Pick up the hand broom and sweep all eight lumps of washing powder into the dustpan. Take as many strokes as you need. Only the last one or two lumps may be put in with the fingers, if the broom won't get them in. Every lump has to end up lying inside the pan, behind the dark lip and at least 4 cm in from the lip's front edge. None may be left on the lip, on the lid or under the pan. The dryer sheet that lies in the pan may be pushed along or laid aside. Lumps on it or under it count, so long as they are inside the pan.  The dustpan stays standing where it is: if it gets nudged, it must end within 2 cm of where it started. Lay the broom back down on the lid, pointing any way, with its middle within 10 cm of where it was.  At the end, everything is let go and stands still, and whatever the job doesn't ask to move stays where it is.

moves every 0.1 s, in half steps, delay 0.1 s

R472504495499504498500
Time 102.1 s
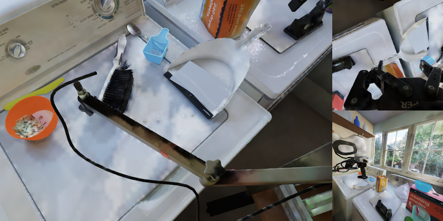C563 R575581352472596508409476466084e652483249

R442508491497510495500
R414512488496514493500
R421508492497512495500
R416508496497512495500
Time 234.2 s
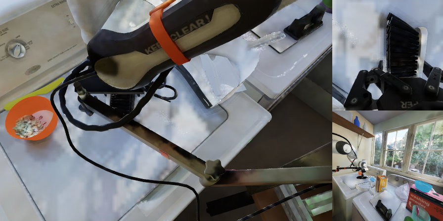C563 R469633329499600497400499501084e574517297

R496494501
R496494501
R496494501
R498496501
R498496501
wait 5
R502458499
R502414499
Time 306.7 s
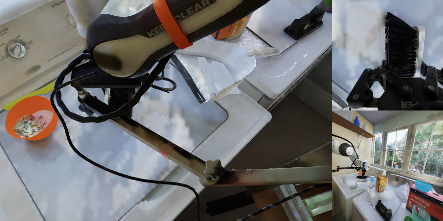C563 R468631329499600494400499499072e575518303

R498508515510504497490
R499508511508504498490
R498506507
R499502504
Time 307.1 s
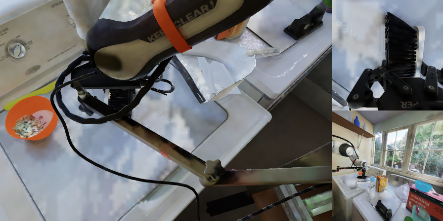C563 R468631330500600497400500500072e575519303

hold
hold
hold
hold
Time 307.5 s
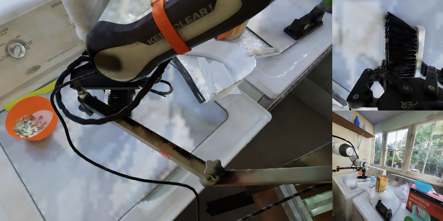C563 R468632331500600498400500501072e574519302

hold
R499500498500500500514
R499500498500500500513
R499500498500500500513
R502500499500500500507
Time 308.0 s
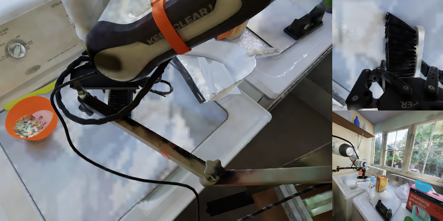C563 R467631331500600498400500501080e574519302

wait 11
R500454500
R500406500
R519376503500504500500
R543360505498510499500
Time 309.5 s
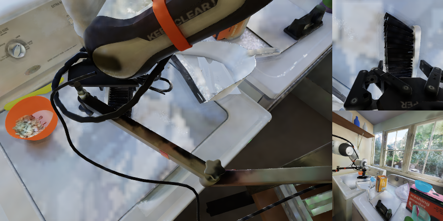C563 R467627332499600499400499501084e576517302

R573386509497518497500
R598422509495526495500
R616450506495530495500
R595472497493522496500
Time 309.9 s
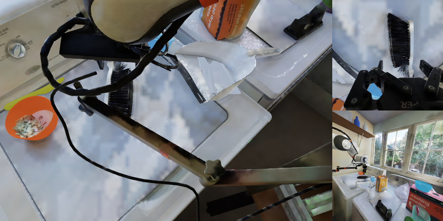C563 R473611335498600501400498510084e583507300

R592474496493522498500
R591472498494524502500
R596468503494528502500
R579470500495522503500
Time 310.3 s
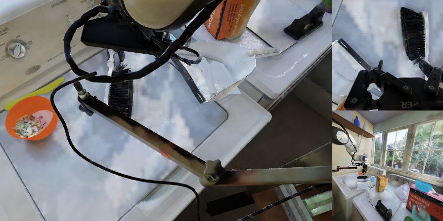C563 R485609338501600501402501521084e590500299

R581466499495524503500
R585464500495526503500
R594464502497528503500
R574468499497522503500
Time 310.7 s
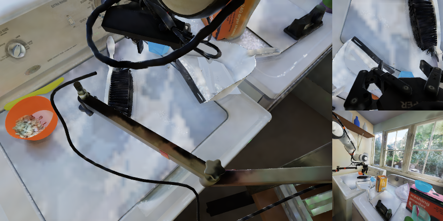C563 R497605341502600501406501533084e598494297

R579468500497522503500
R581468499495526503500
R590468505495528505500
R570472500495522505500
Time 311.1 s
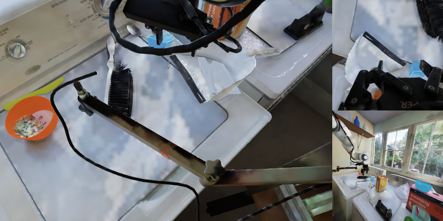C563 R508602344502600502410501544084e605488294

R573476503495522505500
R578480504495526503500
R586482510495528503500
R566484505495522503500
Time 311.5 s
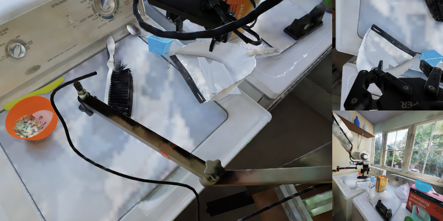C563 R519600347503600501416502555084e612485292

R567486509495522503490
R569490510493524504490
R579494516492528502493
R561494511492522502500
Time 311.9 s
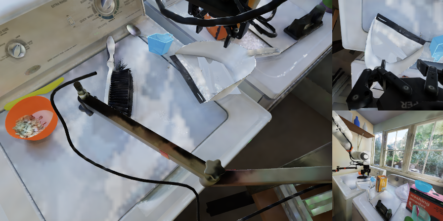C563 R530600350504600500423503564074e618483290

R563494512492522502494
R566496513492524502494
R576498519492528502493
R559496513492522502500
